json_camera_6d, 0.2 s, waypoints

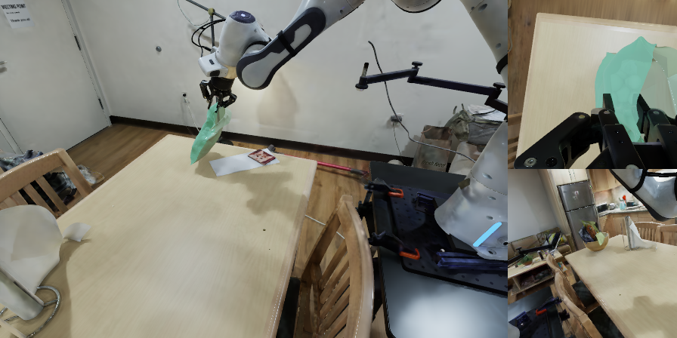R -151 -232 931, -35 52 78, 91 40 14, 25. Camera 596, 0 -81 -59
{"arm": {"position": [-0.151, -0.232, 0.931], "rotation": [0.240, -0.756, 0.609, 0.906, 0.400, 0.140], "gripper": 0.025}}

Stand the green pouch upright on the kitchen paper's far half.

{"arm": {"position": [-0.155, -0.229, 0.918], "rotation": [0.043, -0.798, 0.601, 0.960, 0.199, 0.195], "gripper": 0.000}}
